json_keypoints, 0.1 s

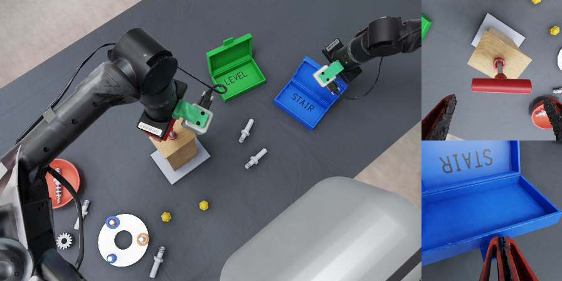R 352 -467 128, 27 0 -96, 96 3 27, 0. L 445 -7 321, 1 -1 -100, -47 88 -1, 80. Camera 222 61 919, 21 -17 -96, -63 -77 0
{"right": {"points": [320.2, -467.4, 244.0, 342.7, -467.2, 125.7, 362.0, -466.6, 131.1]}, "left": {"points": [443.3, -5.9, 441.1, 421.5, 37.1, 320.4, 468.4, -50.6, 321.7]}}

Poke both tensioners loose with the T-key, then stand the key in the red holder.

{"right": {"points": [320.4, -467.5, 244.3, 342.9, -467.3, 126.0, 362.1, -466.7, 131.4]}, "left": {"points": [446.0, -2.6, 407.4, 421.8, 40.0, 287.0, 469.4, -47.5, 287.7]}}
